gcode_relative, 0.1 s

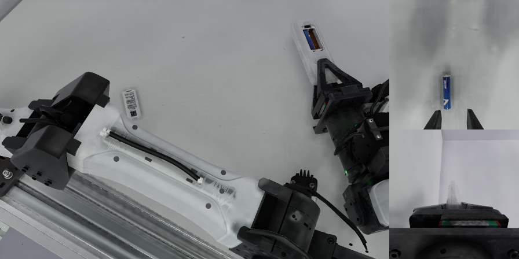R 385 -58 97, 76 65 -2, 3 0 100, 22. L 108 -144 44, 35 -17 -92, 23 -94 26, 25. Camera -101 -81 703, 42 23 -88, 49 -87 1

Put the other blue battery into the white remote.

T1 G91 G1 X0.0 Y0.0 Z0.0 A0.0 B0.0 C0.0 S0.0
T2 G91 G1 X0.3 Y0.8 Z-3.5 A0.4 B0.0 C0.3 S25.8
